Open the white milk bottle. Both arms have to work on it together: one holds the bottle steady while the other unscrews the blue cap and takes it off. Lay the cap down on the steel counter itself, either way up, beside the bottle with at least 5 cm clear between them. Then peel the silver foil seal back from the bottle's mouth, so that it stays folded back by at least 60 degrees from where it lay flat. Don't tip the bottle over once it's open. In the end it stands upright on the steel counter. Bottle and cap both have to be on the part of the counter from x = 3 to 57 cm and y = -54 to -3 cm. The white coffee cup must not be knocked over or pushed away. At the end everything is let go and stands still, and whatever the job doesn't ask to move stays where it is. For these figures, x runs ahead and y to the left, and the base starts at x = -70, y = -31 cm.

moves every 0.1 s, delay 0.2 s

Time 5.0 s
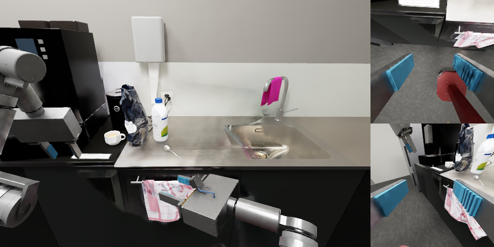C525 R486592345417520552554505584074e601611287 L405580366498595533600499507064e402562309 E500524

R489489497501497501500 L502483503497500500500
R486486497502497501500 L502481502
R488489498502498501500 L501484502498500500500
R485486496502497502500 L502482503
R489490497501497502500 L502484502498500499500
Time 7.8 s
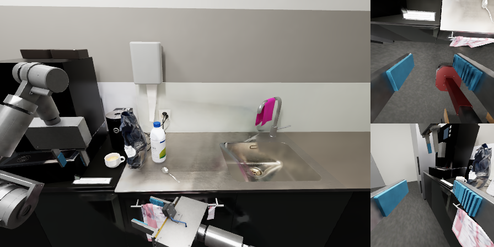C524 R469612341410508542542500591074e595621281 L409594371499597522600500507064e404565310 E500524

B518500490
B518500490
B518500490
B518500490
B517500491
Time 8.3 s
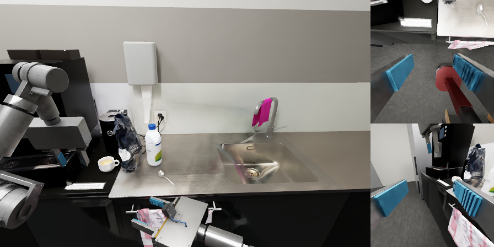C524 R464610340409508541541500591074e590619281 L404592370498597522600500508064e399563309 E500524

B517500491
B517500490
B518500490
B518499490
B518499490
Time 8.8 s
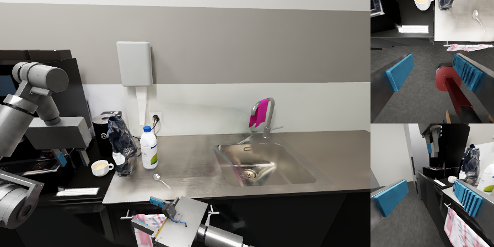C525 R468610342409508541541500591074e594618283 L408591371498597522600500508064e403562310 E500524

B518499490
B518500490
B518500490
B518500491
B518500491
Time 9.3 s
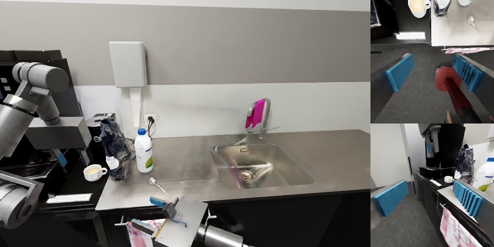C524 R467611341409508541542500591074e593619281 L407592371498597522600500508064e402563310 E500524

B518500490
B518500490
B518499490
B518499490
B518499490
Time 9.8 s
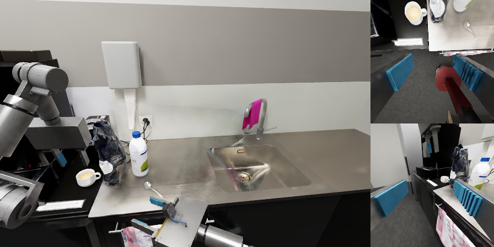C525 R470613340409508541541500591074e596621282 L410595370498597522600500509064e405565309 E500524

B518500490
B518500490
B518500491
B518500491
B518500491
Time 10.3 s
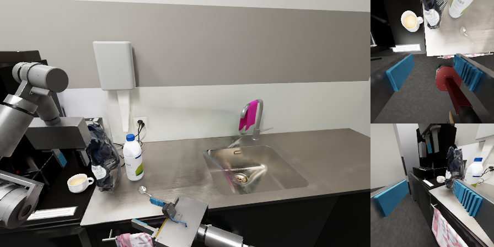C524 R470610341409508541541500591074e596618282 L410591370498597522600500509064e405562309 E500524

B518500490
B518500490
B518499490
B518499490
B518499490
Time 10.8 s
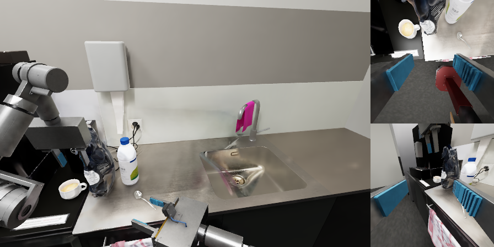C524 R471606338409508541542500591074e598615278 L412588368499597522600500508064e406559307 E500524

B518500490
B518500490
B518500491
B518500490
B518500490
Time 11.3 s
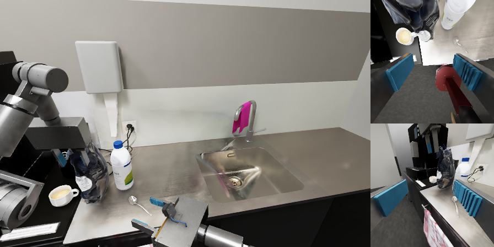C525 R472611340409508541541500591074e598620280 L412593369498597522600500508064e407564309 E500524

B518500490
B518500490
B518500491
B518500491
B518499490
